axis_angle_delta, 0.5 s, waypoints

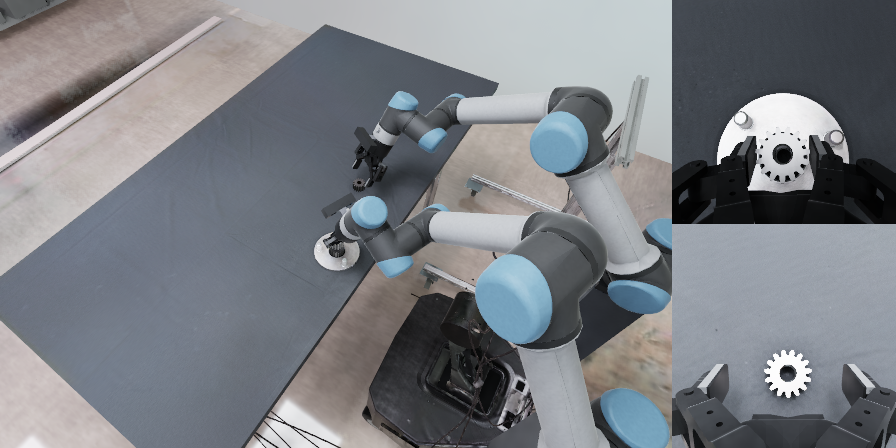R 828 -142 57, 24 37 -90, 84 -54 0, 85. L 752 121 72, 42 -16 -89, -35 -94 0, 40. Camera 368 709 1081, 33 -50 -80, -84 -55 0

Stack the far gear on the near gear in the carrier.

right position: 0.0 0.0 0.0
left position: -0.2 0.1 -1.2; rotation: 0.31 0.95 0.04 0.6; gripper: 0.0
